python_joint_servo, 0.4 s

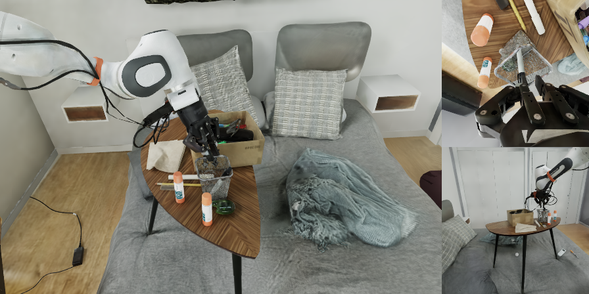R joints -3 31 -2 -86 -24 129 72, 759 -120 146, 24 -34 -91, 88 48 6, 22. Camera 462 -728 652, 38 72 -58, 88 -47 0
arm.servo_j([-0.050, 0.535, -0.030, -1.497, -0.420, 2.245, 1.250])
arm.gripper.move(0.022)

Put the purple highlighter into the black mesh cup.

arm.servo_j([-0.067, 0.645, 0.012, -1.210, -0.163, 1.981, 1.378])
